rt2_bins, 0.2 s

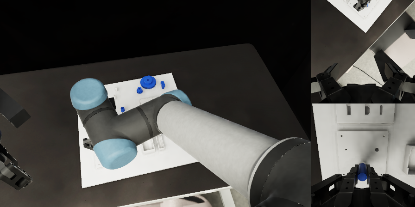R 469 104 56, 0 0 -100, 13 -99 0, 15. L 334 248 309, 3 1 -100, -68 -73 -2, 85. Camera 144 -13 756, 57 -4 -82, -9 -100 -1

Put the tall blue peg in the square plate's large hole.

0 128 128 125 128 128 128 255 128 128 128 128 128 128 0
